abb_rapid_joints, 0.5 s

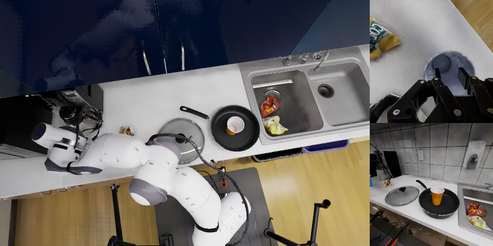R joints 34 48 28 -77 -21 110 15, 403 566 121, -11 -12 -99, -74 67 0, 37. Camera 133 115 1221, 30 -6 -95, -18 -98 0
MoveAbsJ [34.3,48.1,28.2,-76.5,-20.7,110.0,14.9], vmax, fine, tool0;
g_MoveTo 37.3;

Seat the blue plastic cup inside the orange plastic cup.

MoveAbsJ [34.1,48.0,27.9,-77.9,-20.9,112.4,15.6], vmax, fine, tool0;
g_MoveTo 52.9;
